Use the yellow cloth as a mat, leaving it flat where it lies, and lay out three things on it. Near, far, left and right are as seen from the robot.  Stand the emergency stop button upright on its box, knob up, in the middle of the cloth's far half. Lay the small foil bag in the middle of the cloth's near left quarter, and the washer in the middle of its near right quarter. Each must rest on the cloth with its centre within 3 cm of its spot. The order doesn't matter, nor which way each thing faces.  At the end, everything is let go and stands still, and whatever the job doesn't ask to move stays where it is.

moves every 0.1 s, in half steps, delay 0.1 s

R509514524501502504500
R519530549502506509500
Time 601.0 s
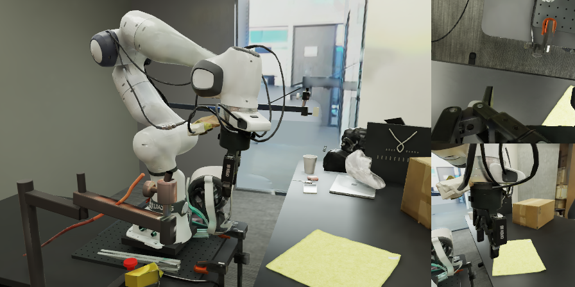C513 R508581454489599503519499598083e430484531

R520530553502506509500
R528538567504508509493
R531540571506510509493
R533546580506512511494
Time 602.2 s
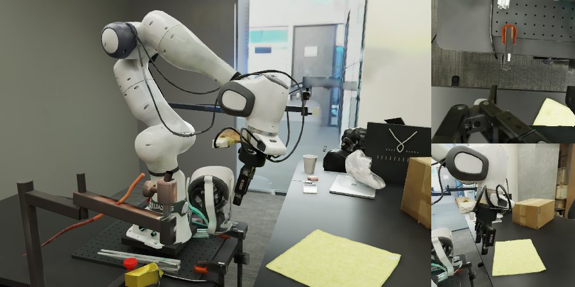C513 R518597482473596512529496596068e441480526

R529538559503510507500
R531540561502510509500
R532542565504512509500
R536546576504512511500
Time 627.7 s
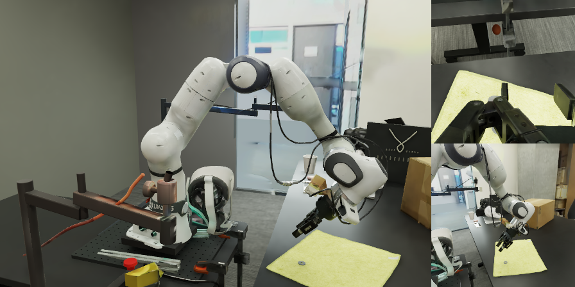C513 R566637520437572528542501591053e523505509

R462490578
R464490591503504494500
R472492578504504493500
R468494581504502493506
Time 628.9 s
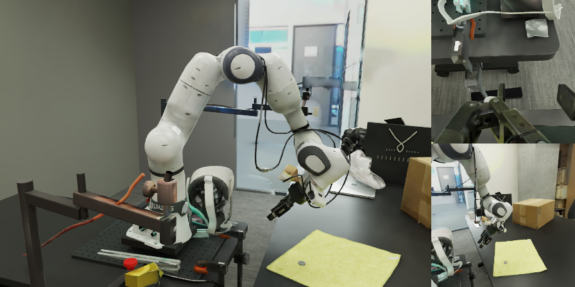C513 R549637551434571524536502593059e517498519

R443516562503504494506
R439520563503504494500
R447518553503504494500
R452516546501504494500
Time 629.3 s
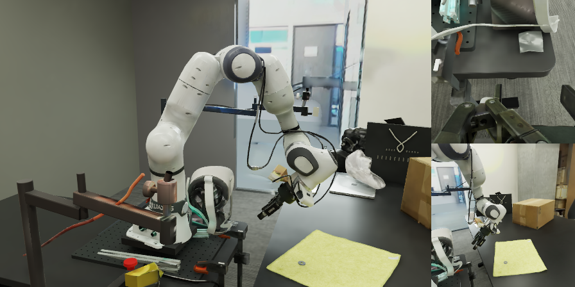C513 R540641559433570523534502594065e516497522

R458514539502506492500
R462512535502506492500
R466510530502506492500
R470508527501506494500
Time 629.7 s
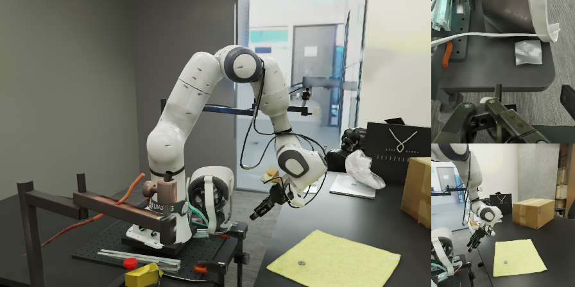C513 R535643563433570523533502594065e516497524

R477506524503506494500
R482504521503506494500
R484504519503506494500
R484506519501506494500
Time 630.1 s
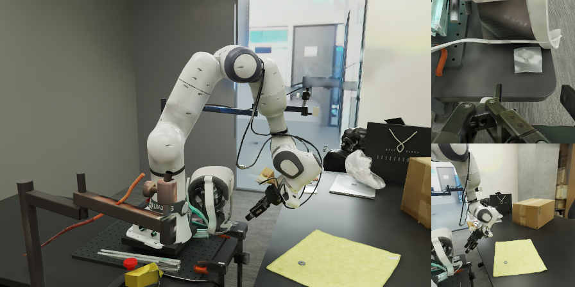C513 R531645565432570522533502594065e516497525

R484506521501506494500
R488504520503506494500
R493502517503508494500
R497502514504508493500
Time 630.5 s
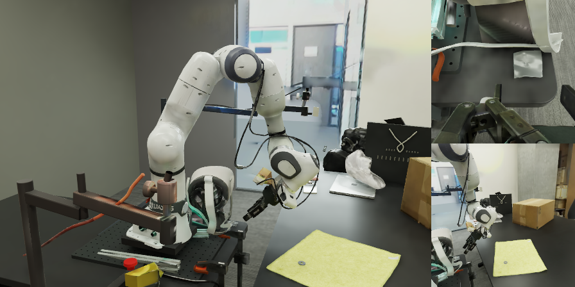C513 R529645566432570522533502594065e516497525

R500500512502508492500
R500500512501506494500
R498498512503506494500
R498496510503504494500
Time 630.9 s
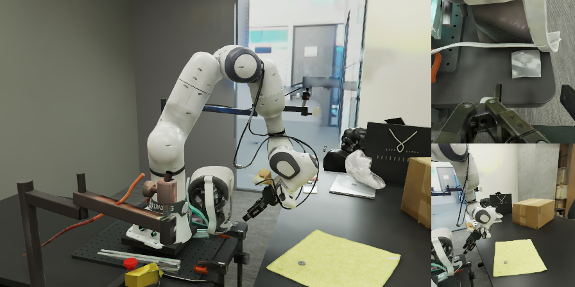C513 R530646567434571524535501594065e515497525

R497496504
R500496500
hold
hold
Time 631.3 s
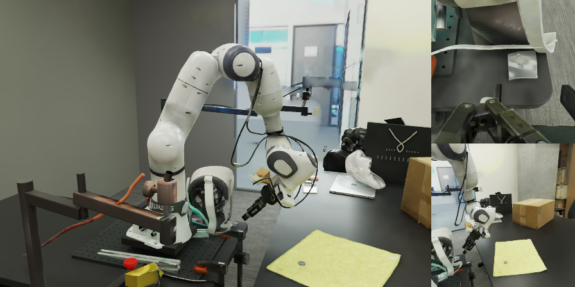C513 R529645568435572525536500593065e514496526

hold
hold
hold
R480516508
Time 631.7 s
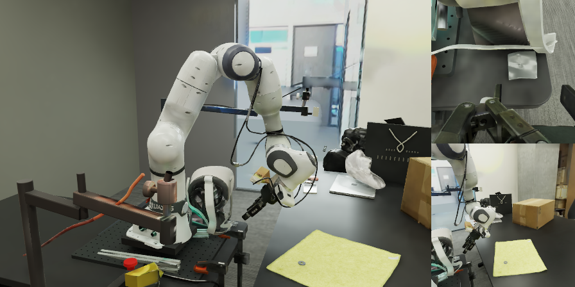C513 R529645568435572525535499594065e514495526

R460530515499498504500
R460530515
R458534518
R462534519500496502500
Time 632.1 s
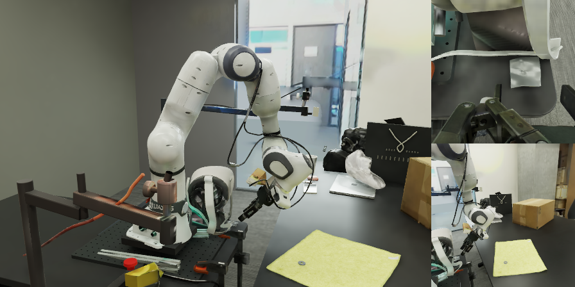C513 R524648569435572524535500594065e515496526

R466532520
R468530518502496502500
R473526515
R484520511
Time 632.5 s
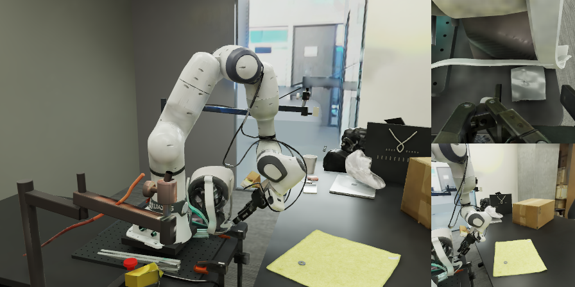C513 R519651571434571524533500594065e516497527

R488520510
R492522511
R492524511
R489526512
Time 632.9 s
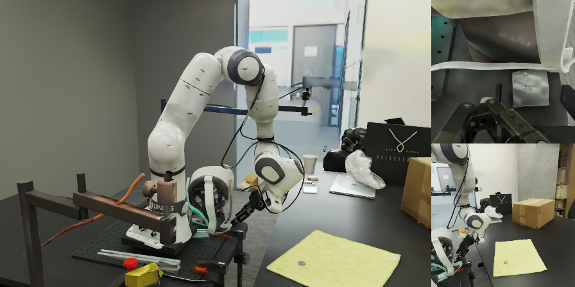C513 R518653571434571524533499594065e517498528

R489526512
R492520511
R494516509
R496512507
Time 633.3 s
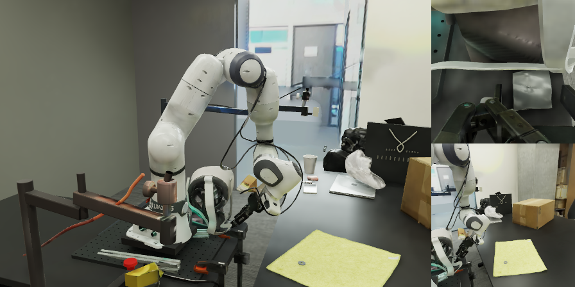C513 R517655571434571524533499594065e518500528

R498510508
R498508508500498502460
R498508508500498502460
R500508508500498502460
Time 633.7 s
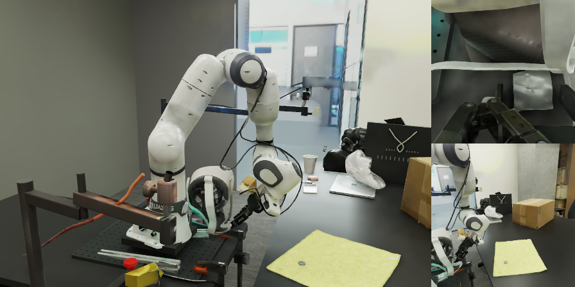C513 R516655571434571524533499594054e518500528

R503506507500498502460
R505506505500500500460
R505508505500500500460
R504508503500500500460
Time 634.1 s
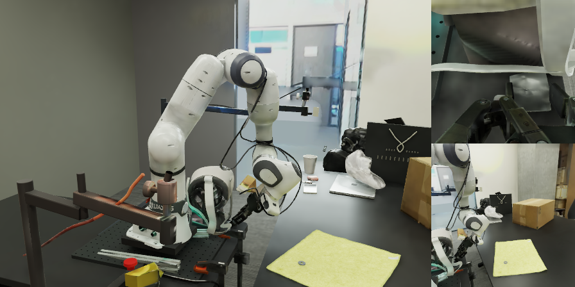C513 R516655572433571523532499595043e519500529

R504508503500500500460
R504508503
R504508503
R504508503
R504508503
R504508503
R504508503
R504508503
R504508503
R504508503
R504508501
R504508501
R504508501
R504508501
R504508503
R504508503
R504508501
R504508501
R524492494
R545476487
R575454472
R594430457
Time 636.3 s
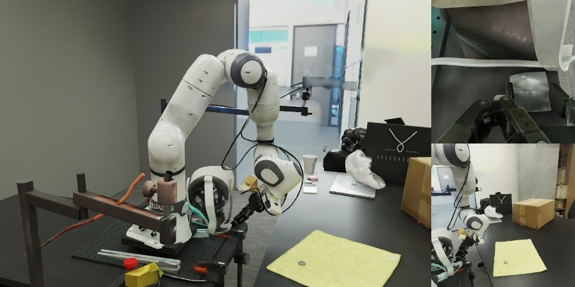C513 R523654572435571525533498594043e518500528

R596424448
R593422443
R585426441495498505490
R556442452495498505490
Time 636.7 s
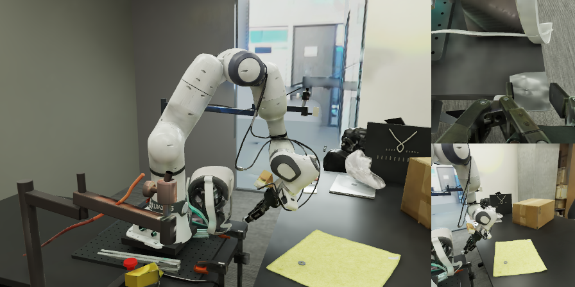C513 R537646567435571526533496594043e518499526

R556452452495498505490
R561458449493498505490
R572460445493496505490
R556468452493498507490
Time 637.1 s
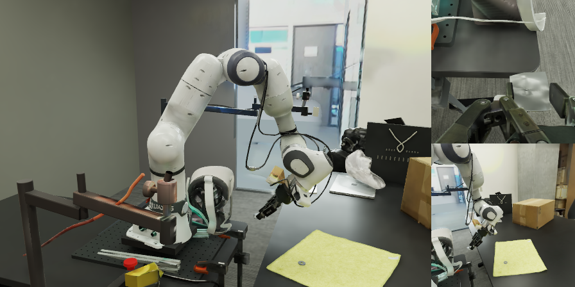C513 R546643564435572525533496594043e519500524

R563478451493498507490
R567486448493498507490
R578488444495498507490
R561488451495500507490
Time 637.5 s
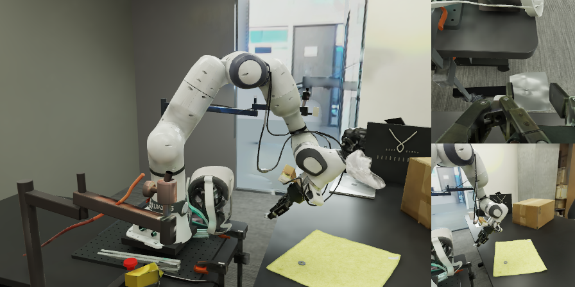C513 R556641560435572525532496595043e522503523

R565490448495500507490
R570490446495498507490
R581488442495498507490
R565488450495498507490
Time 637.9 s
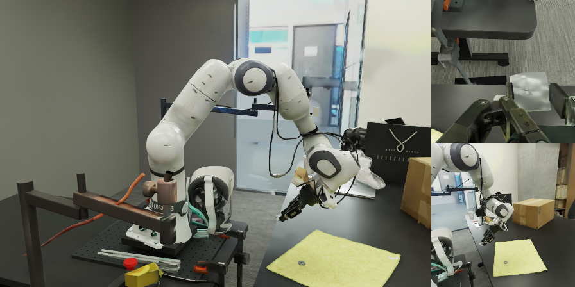C513 R568642555435572525533496594043e527509521

R567488448495498507490
R572490445495498507490
R583490441495498507490
R565488448495498507490
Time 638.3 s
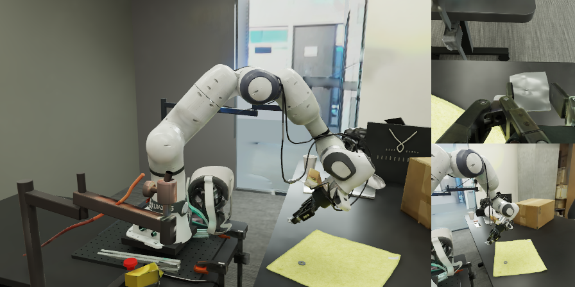C513 R579643551435572526533496594043e532516520

R568492446495498507490
R572494443493498507490
R583494439493498505490
R568492446493498505490
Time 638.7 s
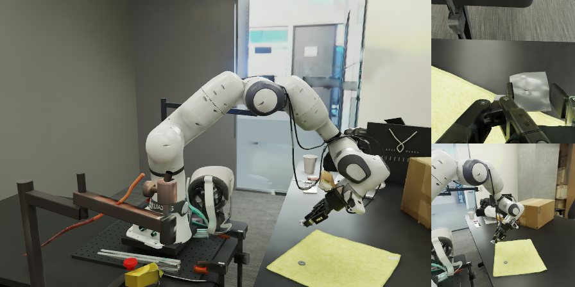C513 R588644547435572525533497594043e536524519

R565508448495498505490
R561518449495498507490
R559526448495498507490
R550520451495500505490
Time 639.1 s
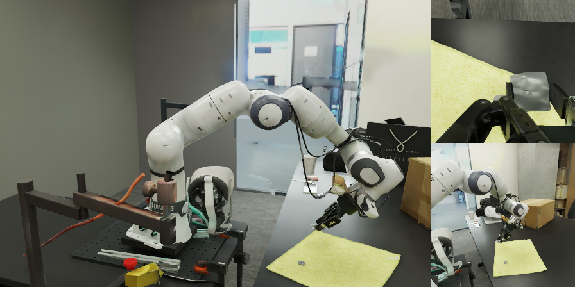C513 R596647544434571525532497595043e540535518

R535522456493500505490
R524520460493500505490
R515514464493498505490
R511510465493498505490
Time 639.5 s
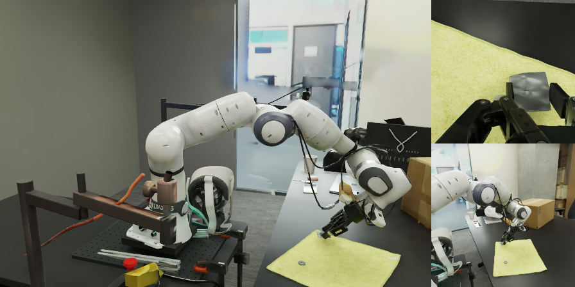C513 R601654543434571525533496594043e542546518

R509504467493498505490
R507496467493498505490
R504494468493498505490
R502494470493498503490
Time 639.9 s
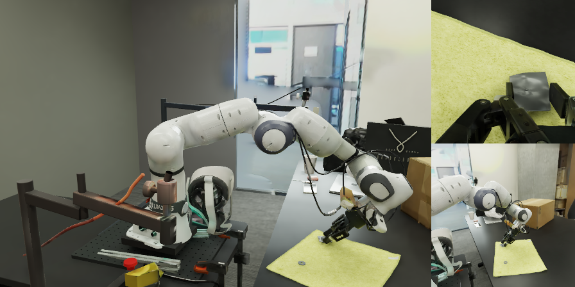C513 R602657542434571526533496594043e543551518

R500496469493498503490
R500496469493498503490
R500494469493498503490
R500494469493498503490
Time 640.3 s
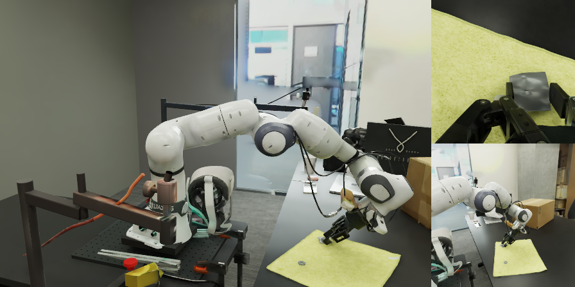C513 R602658542434570526533496594043e543552518

R500494469493498503490
R500494469491498502490
R500494469491498502490
R499494473493500503490
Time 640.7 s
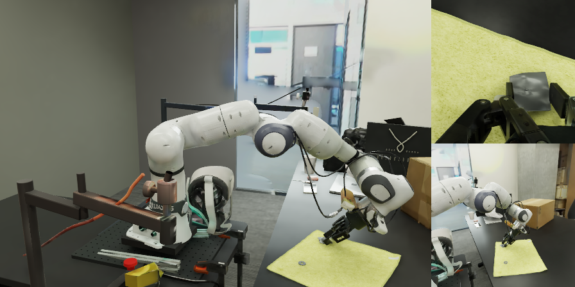C513 R602658541433571524532497595043e543553518

R500494480
R499494485
R499494494
R500494500
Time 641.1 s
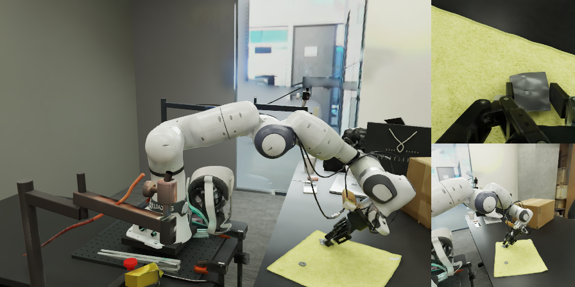C513 R602658538433571523532500595043e543553517

R499494504
R499494506
R499494506
R499494506
R499496506
R499496506
R499496504
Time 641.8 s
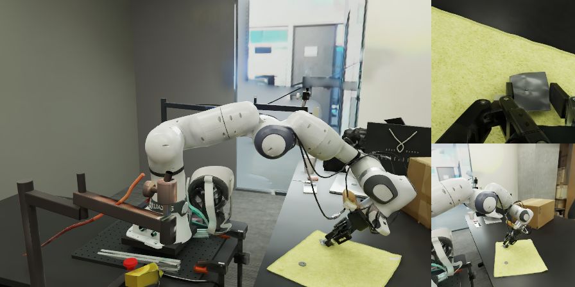C513 R602658538433570523532500595043e543554517

R499496504
hold
hold
hold
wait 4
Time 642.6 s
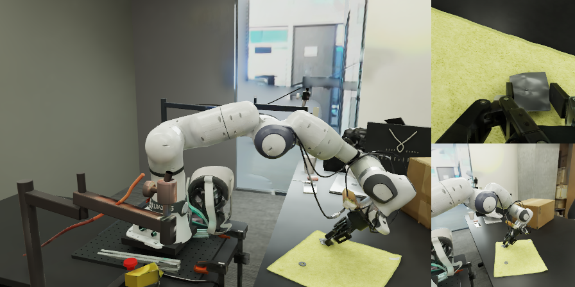C513 R602657539433570523532500595043e543553517

hold
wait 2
R498500500500500500521
R498500500500500500521
R498500500500500500521
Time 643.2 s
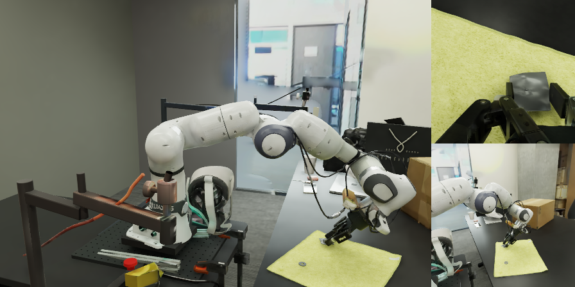C513 R602657539433570523532500595052e543553517

R498500500500500500516
R498500500500500500507
hold
hold
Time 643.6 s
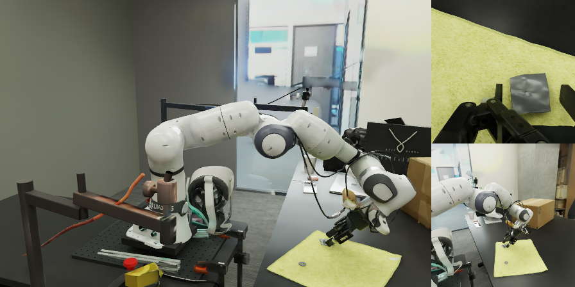C513 R602657539433570523532500595064e543553517

hold
hold
hold
hold
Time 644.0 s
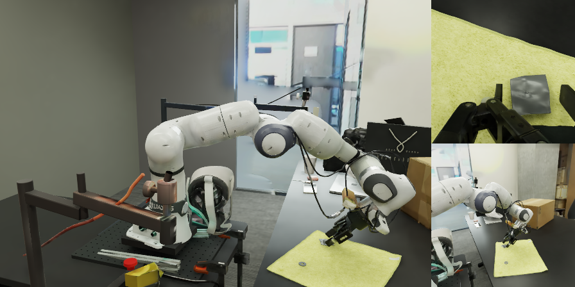C513 R602657538433570523532500595064e543552517

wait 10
R502466500500506500500
R502432500500514500500
R492390490500526500500
R479358482502534500500
R443362458498540498505
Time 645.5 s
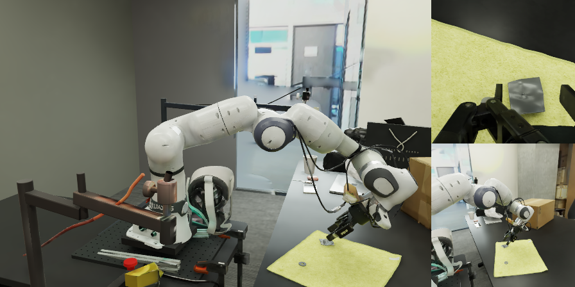C513 R603647538436571528540500592064e541542515

R412376440496544497505
R388416437494538499507
R362452444495532503500
R348488456495528507500
